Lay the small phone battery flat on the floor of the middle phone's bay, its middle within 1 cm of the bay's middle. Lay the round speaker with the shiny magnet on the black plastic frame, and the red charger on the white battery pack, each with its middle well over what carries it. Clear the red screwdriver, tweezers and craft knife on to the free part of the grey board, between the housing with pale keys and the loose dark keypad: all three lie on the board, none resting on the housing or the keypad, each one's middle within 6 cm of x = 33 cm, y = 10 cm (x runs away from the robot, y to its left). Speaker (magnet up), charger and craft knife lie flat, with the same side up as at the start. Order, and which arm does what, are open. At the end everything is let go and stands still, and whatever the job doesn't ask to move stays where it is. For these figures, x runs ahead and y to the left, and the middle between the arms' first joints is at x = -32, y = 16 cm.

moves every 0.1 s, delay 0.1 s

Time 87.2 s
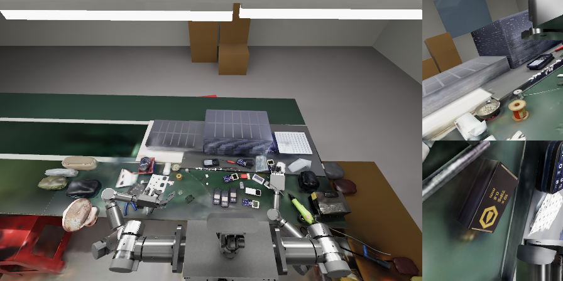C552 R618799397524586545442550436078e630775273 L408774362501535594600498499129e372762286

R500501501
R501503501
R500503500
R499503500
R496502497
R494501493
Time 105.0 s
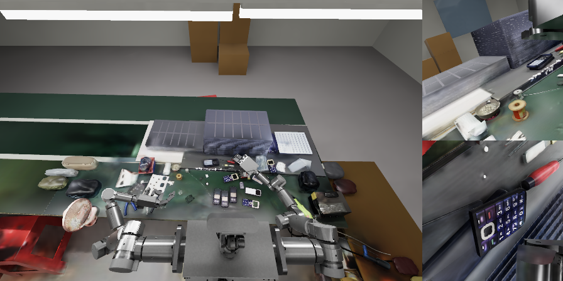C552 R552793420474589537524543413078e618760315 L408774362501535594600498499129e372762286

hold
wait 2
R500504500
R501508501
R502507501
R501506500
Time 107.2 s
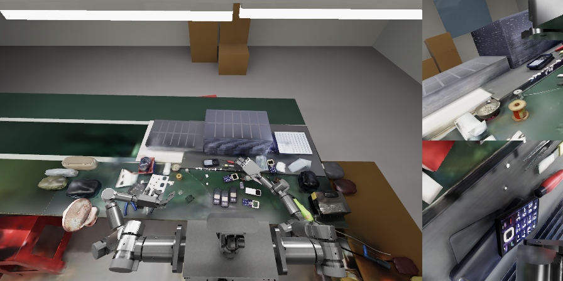C552 R556793412474590536523542412078e625765306 L408774362501535594600498499129e372762286

R491490463494504488468
R490497454493505485514
R489500449493505482500
R492510458493505484500
R495518469493504487500
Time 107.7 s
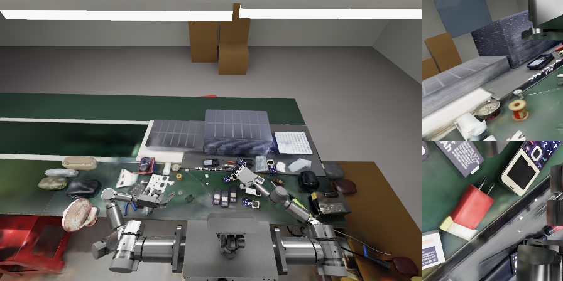C552 R550790390500596527525526407045e642763302 L408774362501535594600498499129e372762286

R500518485496503490500
R505517499498502493500
R507512506500501495500
R508506508501501497500e498503497
R505502505e498504495
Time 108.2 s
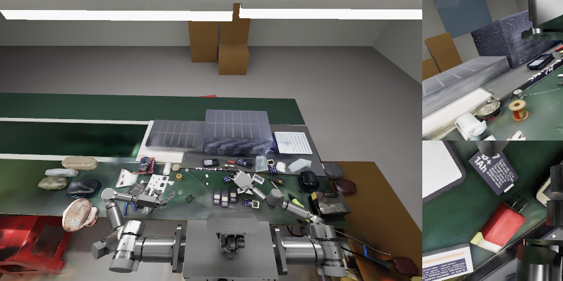C552 R552798386516596522525517405045e643760307 L408774362501535594600498499129e372762286

hold
hold
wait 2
R500495503501499502500
R500491505502498504500
R502483514503497508534
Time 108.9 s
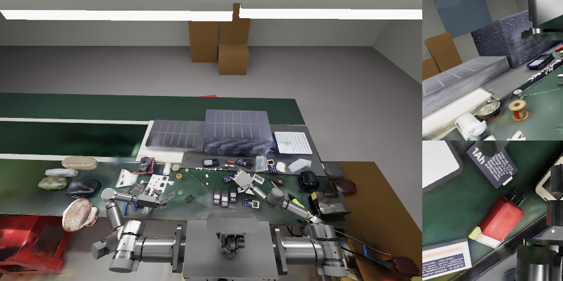C552 R552797388514596523525519405045e642761305 L408774362501535594600498499129e372762286

R504477522505496512534
R507484537507495516515
R508493549507495518500
R507502547507495516500
R502506541506495515500
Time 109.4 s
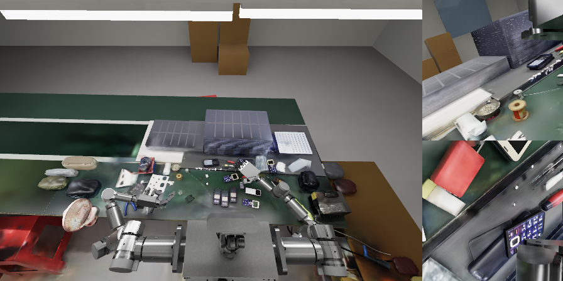C552 R556790406487593533525535410078e635765302 L408774362501535594600498499129e372762286

R503507528503498510500
R498507516502498506500
R499509507501499503500
R499508501
R500506498
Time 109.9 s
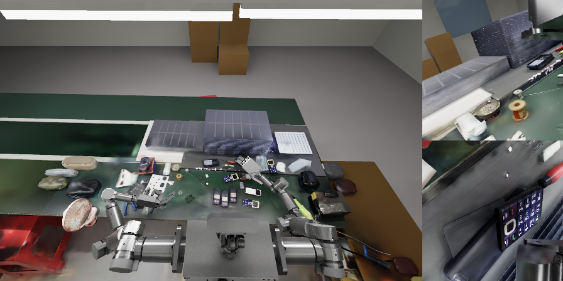C552 R557796416474589537524543413078e619763310 L408774362501535594600498499129e372762286

R500505496
R500502492
R501501489
R501500488
R501500488
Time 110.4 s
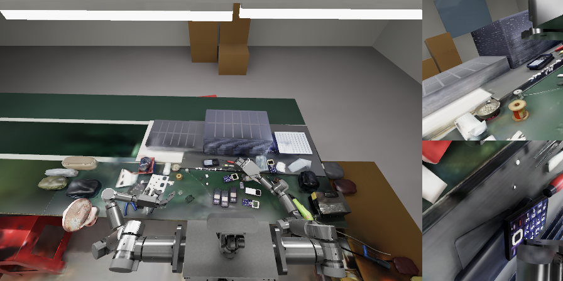C552 R557797413474589537524544413077e619765307 L408774362501535594600498499129e372762286

R501501490
R501501492
R500496497
R500492501
R500489496499500498500
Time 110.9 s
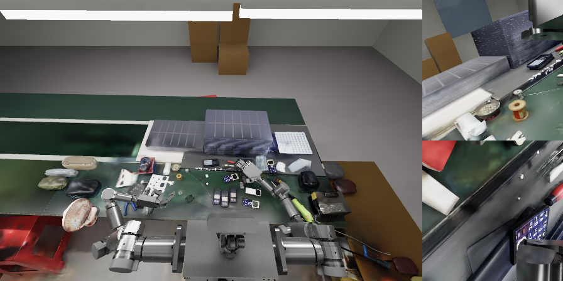C552 R557796409474589537523543413078e622767302 L408774362501535594600498499129e372762286

R500485489499499497500
R500488483497498495468e522503487
R499491480496498493468e529499491
R499496468494497488514
R498500456491495484500
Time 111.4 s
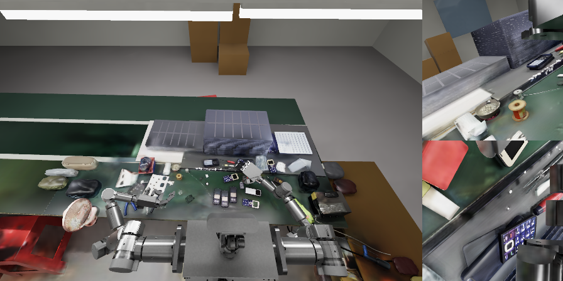C552 R555789401480593530530535411044e634766299 L408774362501535594600498499129e372762286

R501507459492495483500
R503510465492495484500
R504514481494497488500
R507517497498499491500
R506512507500499495500
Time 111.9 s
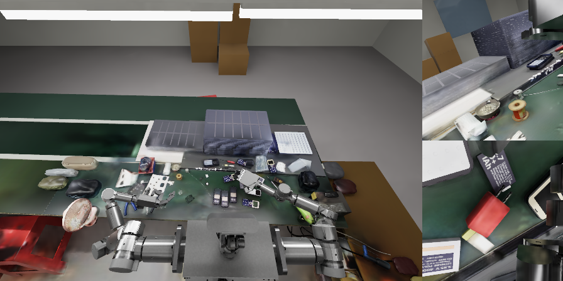C552 R555794384502599517543514411045e656747312 L408774362501535594600498499129e372762286

R506508511501500497500
R503503507
hold
hold
hold
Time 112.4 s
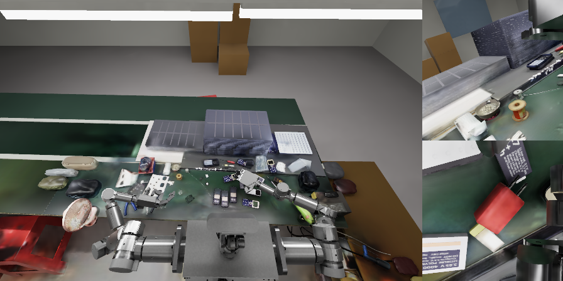C552 R557798386507598516544512411045e655746314 L408774362501535594600498499129e372762286

hold
R503501504501501500500
R507501507501503500500
R512502515502507499500
R518503523504511498500
R516505521503510499500
R512508516502507499500
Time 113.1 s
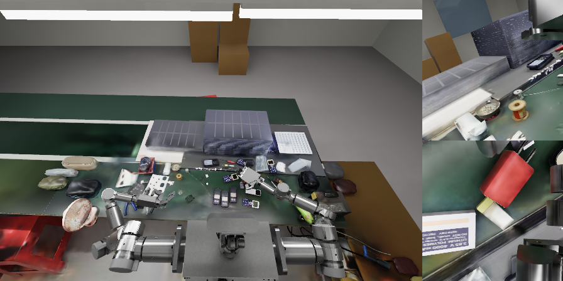C552 R562798394510597520534516407045e654749312 L408774362501535594600498499129e372762286

R509511512502504499500
R506513508501502500500
R503511503
R500509500
R499506500
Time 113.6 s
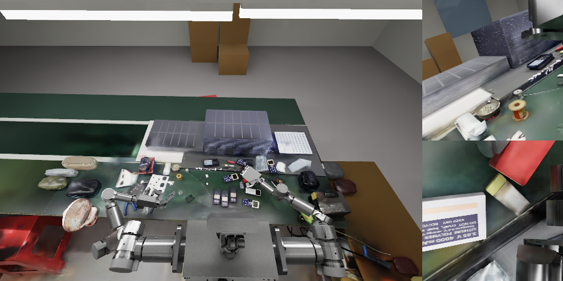C552 R566804399512597522528517406045e650755308 L408774362501535594600498499129e372762286

R500502500
R500502500501501501490
R500504500502501501490
R500505499503500501489
R500505499503499502490
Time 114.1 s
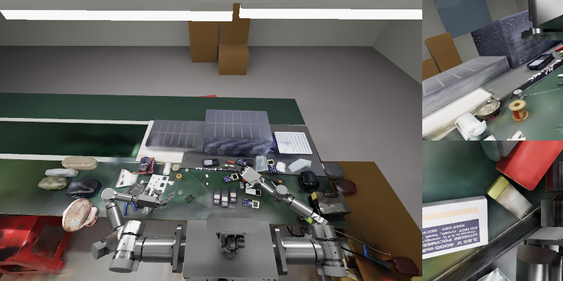C552 R566805399511596524527520406032e648759305 L408774362501535594600498499129e372762286

R500504499
R499502499
hold
R500500500
R501496500
R500493500
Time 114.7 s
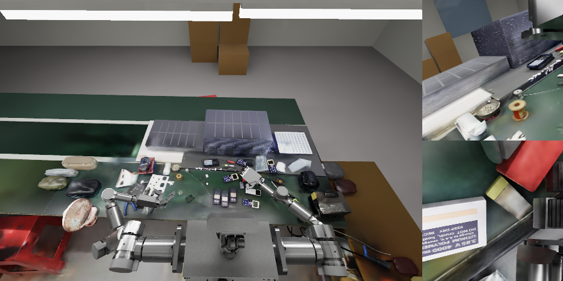C552 R566806399510596526528523407026e645762301 L408774362501535594600498499129e372762286

R500489500
R500485500
R501490500
R501497500
hold
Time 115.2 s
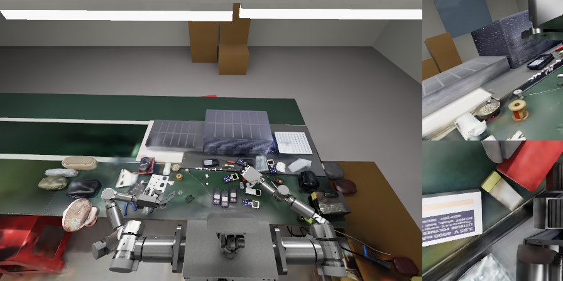C552 R566801399510596526528522407026e649758304 L408774362501535594600498499129e372762286

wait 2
R501499500500504500500
R503497500500507500500
R506494499501513500500
R510492499501519500500
R514494498500524500500
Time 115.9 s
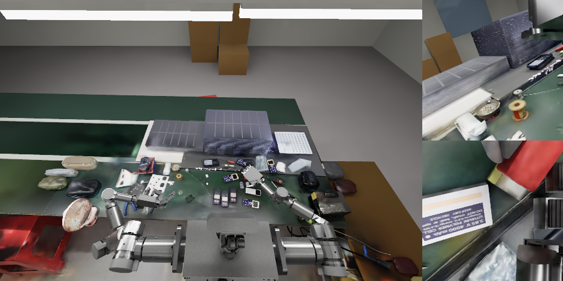C552 R569799399515596525513523404026e647760303 L408774362501535594600498499129e372762286

R516495497501527500500
R516499496501528501500
R517500497501529501500
R517500497501528500500
R518500497501528500500
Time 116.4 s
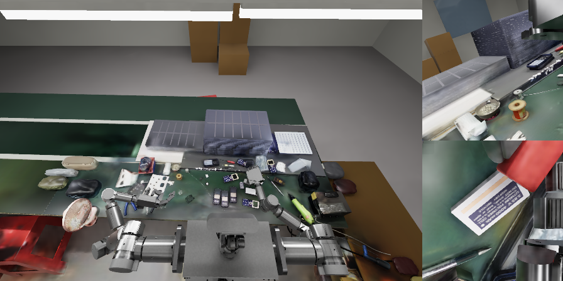C552 R577797397526595517465525410026e627771294 L408774362501535594600498499129e372762286

R518499497501528500500
R517499497501529500500
R516502497501526501500
R517505498501524500500
R514509498501518500500
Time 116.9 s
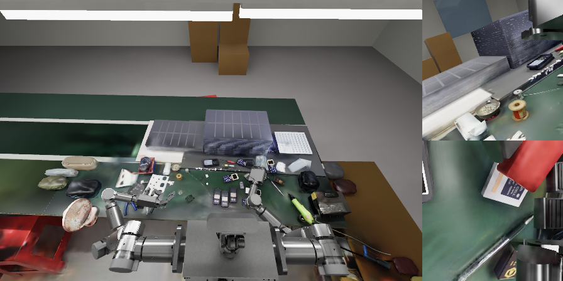C552 R588799395531595503425526439026e601772293 L408774362501535594600498499129e372762286

R511510499501512500500
R505508500500505499500
R501506499
R500504500
R500503500
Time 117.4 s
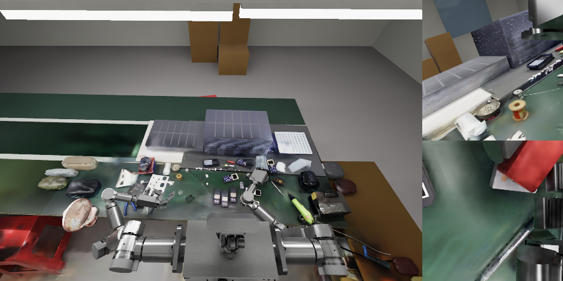C552 R591803395532595499417527451026e594769296 L408774362501535594600498499129e372762286

R500499500500500500514
R500495500500500500514
R500495500500500500515
R500496500500500500511
R500498500500500500505
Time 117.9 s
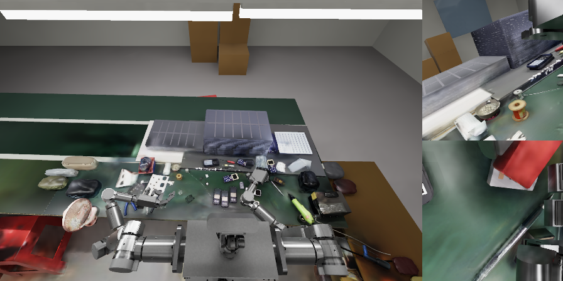C552 R592802395532595499417528452041e594769296 L408774362501535594600498499129e372762286

hold
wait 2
R497494500500499501500
R494489499
R487483497500496502500
R481477495500494503500
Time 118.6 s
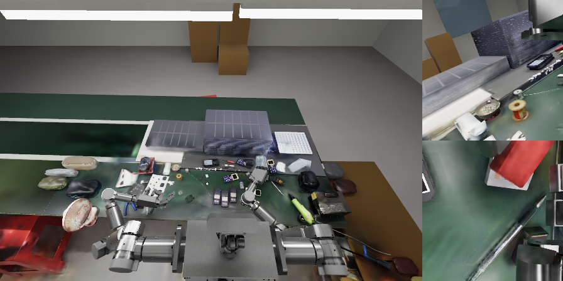C552 R590798394531595499418527450043e594769295 L408774362501535594600498499129e372762286

R480482495501493505520
R482489495501491506520
R476494494500486508508
R467497492500482510500
R463500490500479511500
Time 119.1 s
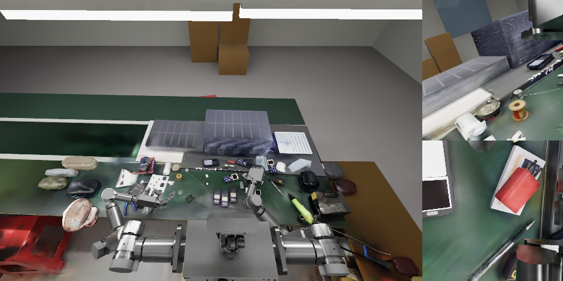C552 R577791392519598505427518435062e597772290 L408774362501535594600498499129e372762286

R460500489500478511500
R459501488500477512500
R460501489500477512500
R462501490500479510500
R466501491500481509500
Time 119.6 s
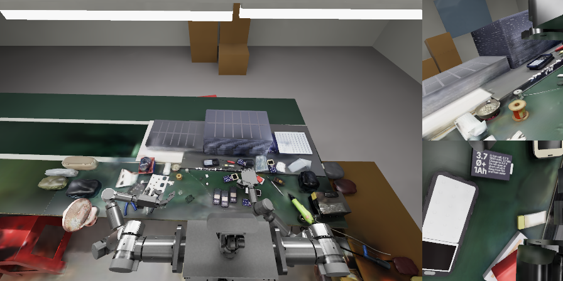C552 R556791386495600508457505410062e611775285 L408774362501535594600498499129e372762286

R480503495500487506500
R492505498500491502500
R501508500500496498500
R506510501500499495500e499501497
R505506500499500496500e497501496
